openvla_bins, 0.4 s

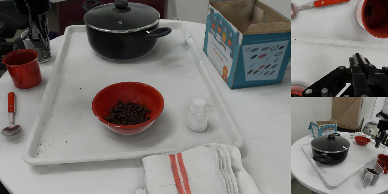R -250 -108 679, -1 77 64, -17 -63 76, 7. Camera 442, 0 -79 -62

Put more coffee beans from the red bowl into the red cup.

96 120 141 129 135 132 1
